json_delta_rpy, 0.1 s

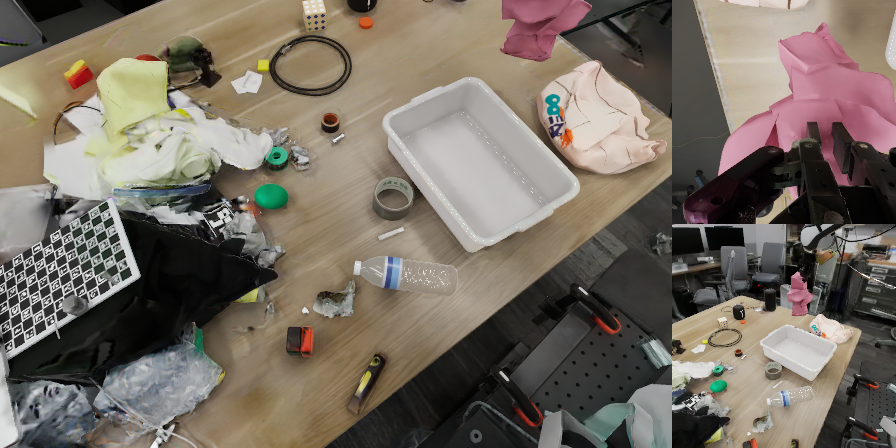R 635 -398 367, 22 -19 -96, 17 97 -16, 11. Camera 310 406 826, 35 -28 -89, -62 -78 0

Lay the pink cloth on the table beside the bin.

{"arm": {"position": {"x": 0.9, "y": -8.0, "z": -1.9}, "rotation": {"roll": -0.4, "pitch": -0.6, "yaw": 0.0}, "grip": 0.00}}
